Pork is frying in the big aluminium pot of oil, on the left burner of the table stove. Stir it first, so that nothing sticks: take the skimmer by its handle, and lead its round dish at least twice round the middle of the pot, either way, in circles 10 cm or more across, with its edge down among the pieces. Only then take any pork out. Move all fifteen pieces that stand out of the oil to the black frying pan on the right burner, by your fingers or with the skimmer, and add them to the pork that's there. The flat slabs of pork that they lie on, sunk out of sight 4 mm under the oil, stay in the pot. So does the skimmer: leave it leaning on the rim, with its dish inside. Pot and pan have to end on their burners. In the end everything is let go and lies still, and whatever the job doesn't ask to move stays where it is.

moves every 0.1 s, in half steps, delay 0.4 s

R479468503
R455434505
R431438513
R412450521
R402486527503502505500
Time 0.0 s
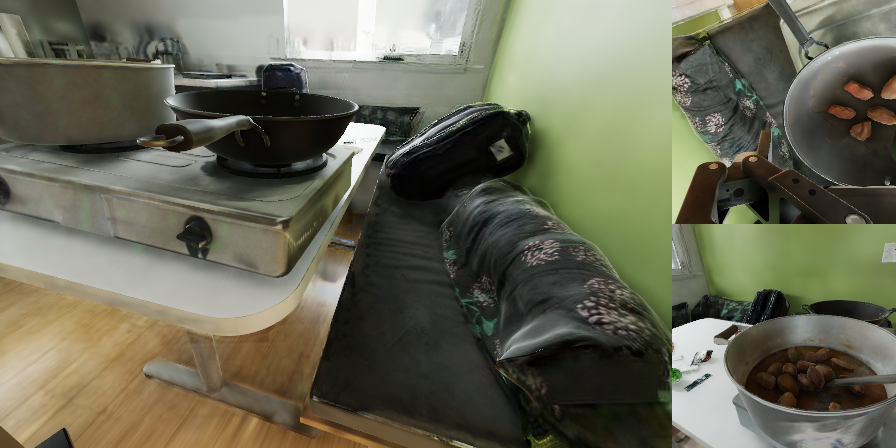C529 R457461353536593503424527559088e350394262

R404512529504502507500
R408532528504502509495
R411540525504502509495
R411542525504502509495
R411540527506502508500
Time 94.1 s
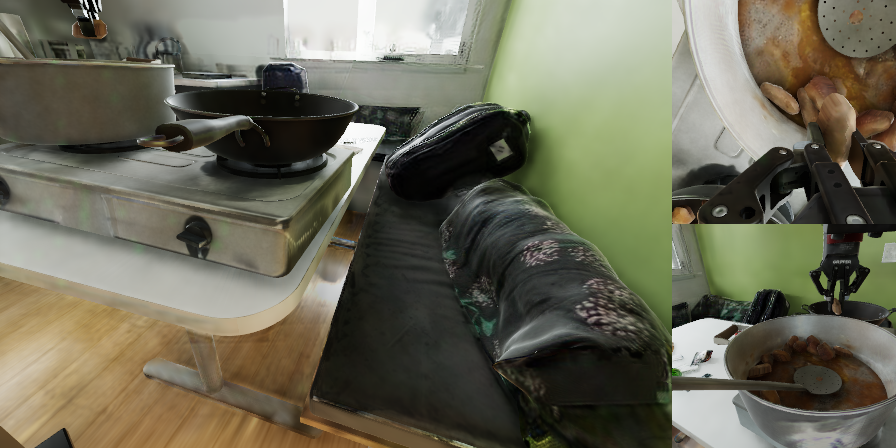C529 R384493408502600499473501596022e365395293

R581474483500510506490
R584484486500510506490
R583492488499512506490
R582502492499512506490
R582510496499512506490
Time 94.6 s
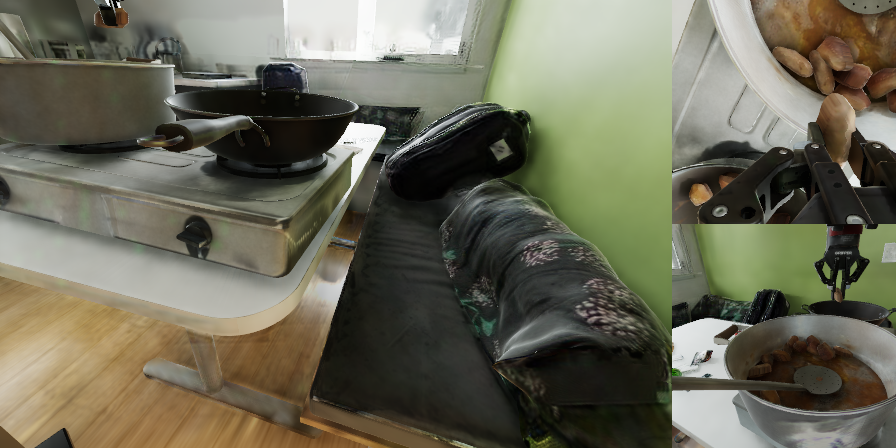C529 R397489407502600499479501598022e367395293

R581518498499510506490
R581522500500510506490
R581526500500510506490
R581530504501510504490
R581532506503510505490
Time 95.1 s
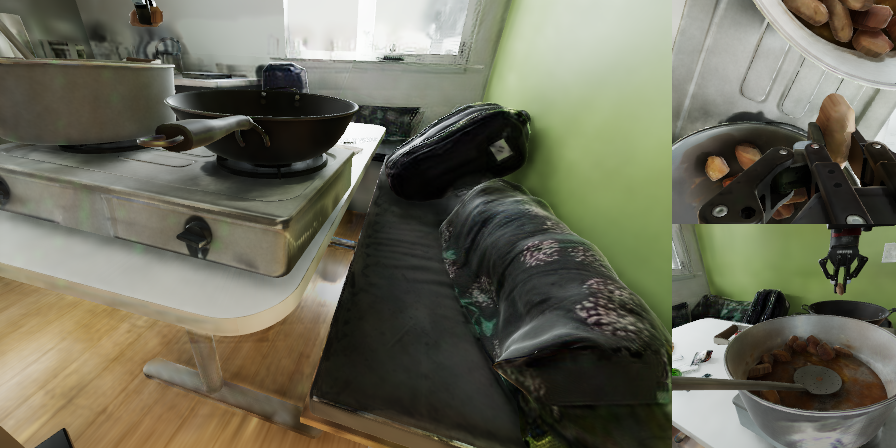C529 R414489405502600499486501599022e371395296

R582534508505510503490
R580538510505512503490
R580542510505512503490
R572552510505512503490
R567558511505510503490
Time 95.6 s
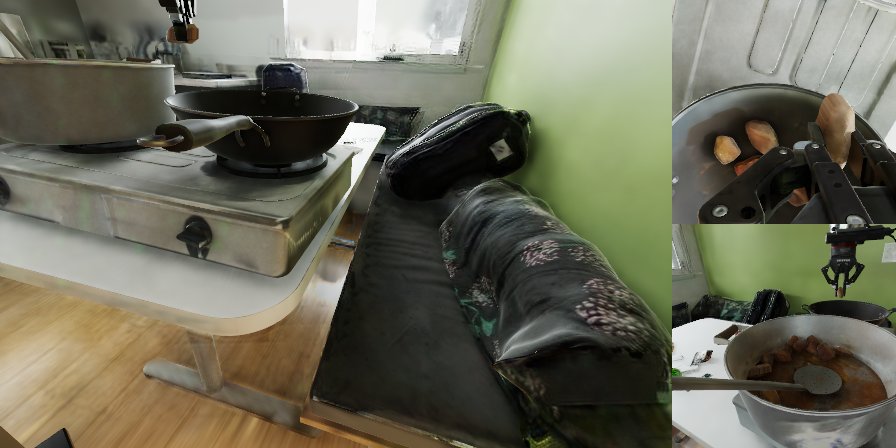C529 R431496403501600497494503600022e377398302

R555568512505510503490
R547574512505510503490
R534580511507512504490
R524582510507514504490
R515578508507514504490
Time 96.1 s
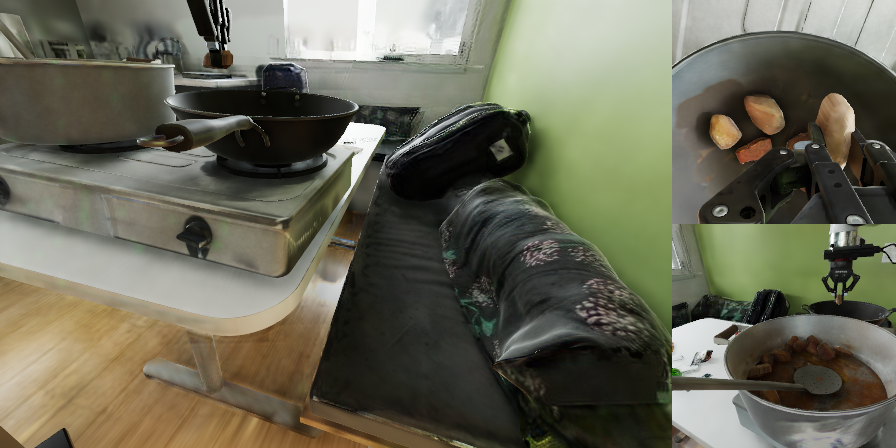C529 R444508403501600496500504600022e383402308

R507570506507514504490
R501558502507512504490
R498536500505510503490
R499526498506510501490
R499520498508508502490
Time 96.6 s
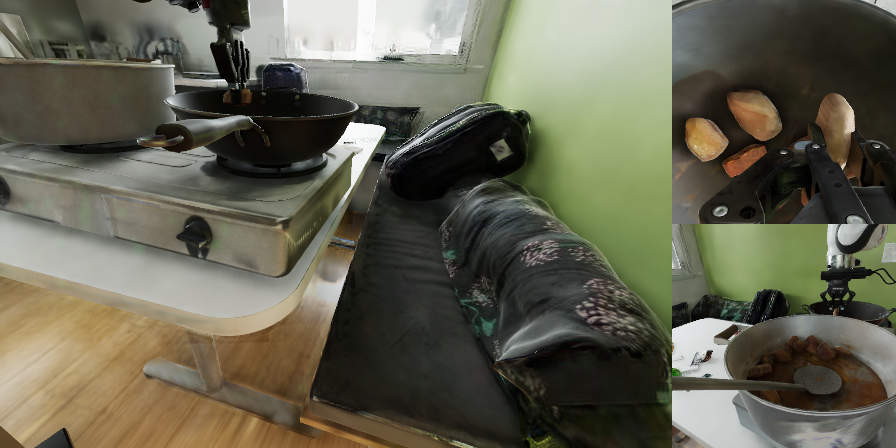C529 R448522404501600496504504600022e387407314

R499520498508508502490
R497520497506508501490
R497520495505508503490
R497520497505508503490
R497520497506508501490
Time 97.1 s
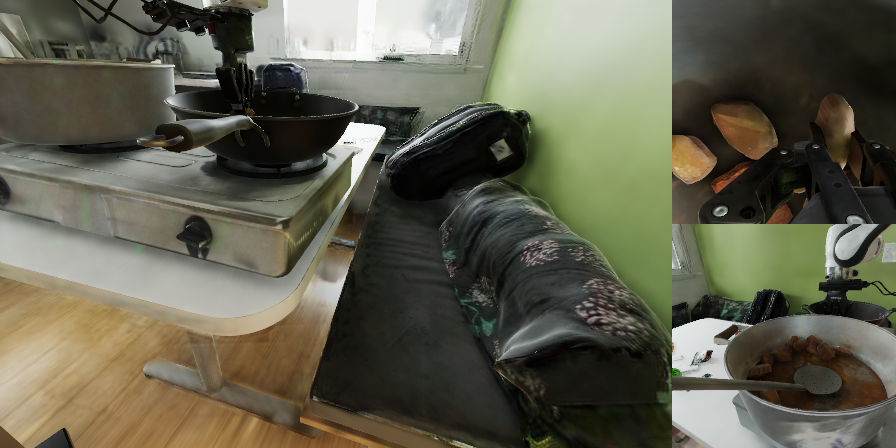C529 R448529405500600497506503600021e389409317

R497516497508508502490
R497508497508506502519
R497502495506506501519
R497496495505506503519
R497496495505506503510
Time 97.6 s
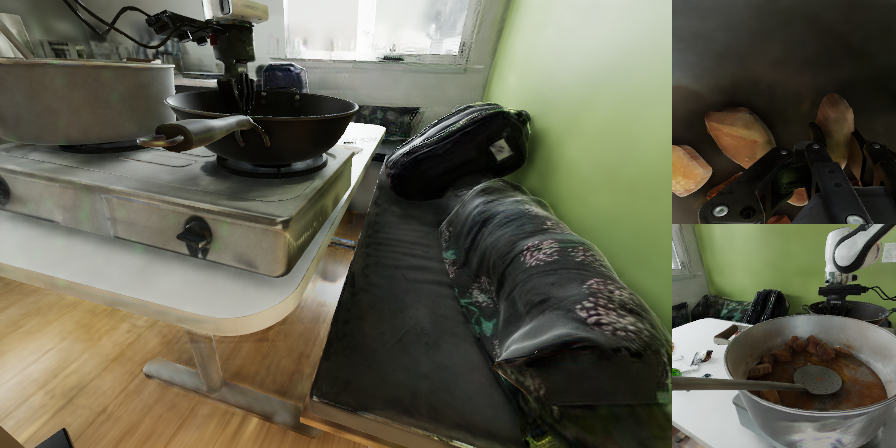C529 R448533405500600497506503600021e389410318

R497496495505506503500
R497496495506506501500
R495496495
R493494494
R493492496
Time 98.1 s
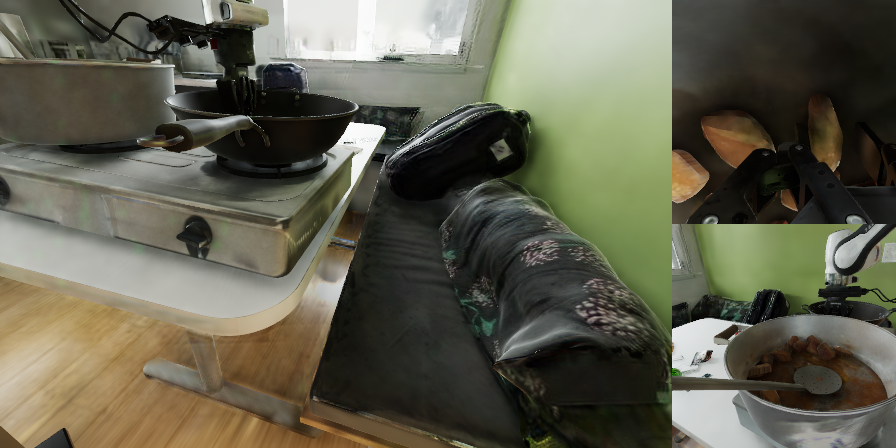C529 R448534405500600498507502600040e390410318

R492492498
R496496499
hold
hold
hold
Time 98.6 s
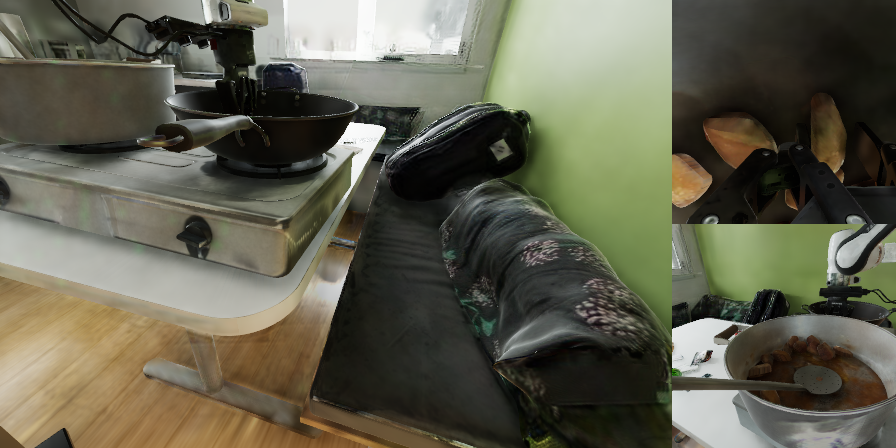C529 R448533404500600499509501600040e390410317

hold
hold
hold
hold
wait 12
R501470502
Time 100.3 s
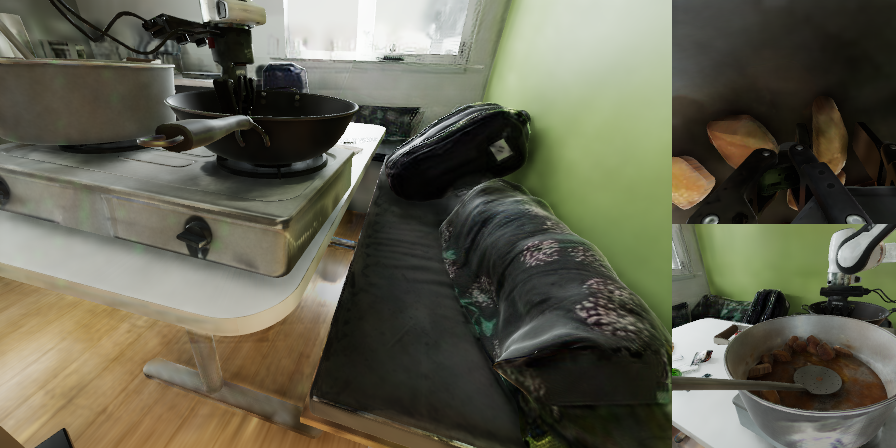C529 R447533404499600500509500600040e389409316

R501440502
R498402500500492502500
R489370493500484502500
R478362490501468502500
R469368490501456502500
R454386493503448503500
R443402498503444503500
R429420505503442503500
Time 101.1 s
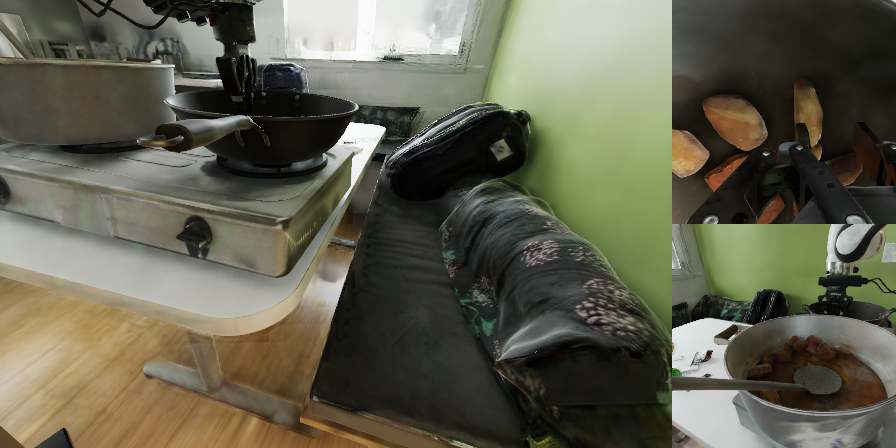C529 R449519408501600502503498600040e387407313

R419430509503442503500
R412442513504442501505
R408448514504442501505
R430466501502458500500
R428468500502458500500
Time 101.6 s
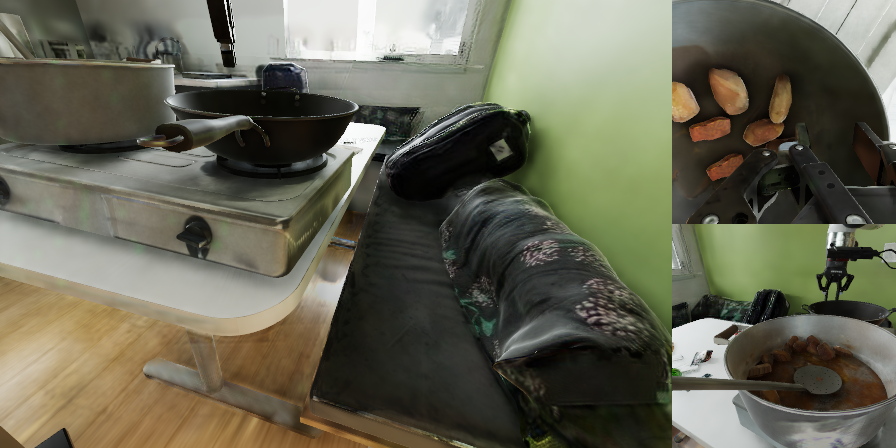C529 R441501412501600507470494595040e382401307

R424468499502456500500
R435474494502464500500
R428474498502462499500
R421472503503456497500
R411474509505450497500
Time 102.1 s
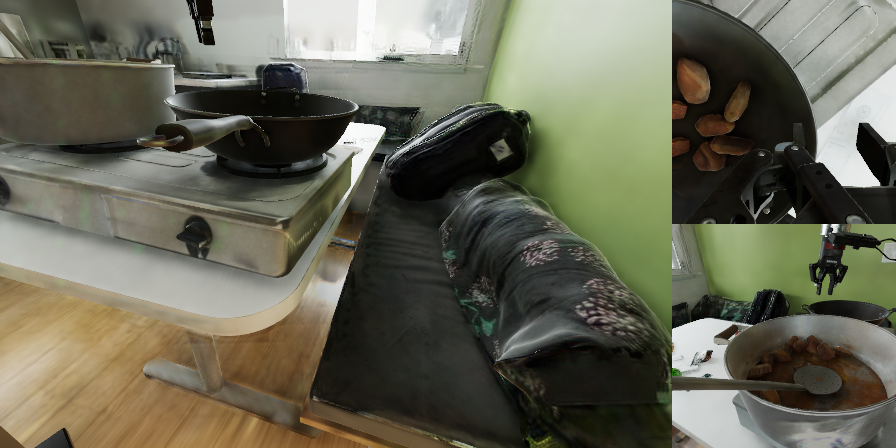C529 R429493418500599511443491582045e378399304

R404476513505448495500
R403484515506446493500
R407492516508446494500
R409502516508446492505
R413510517510448492505
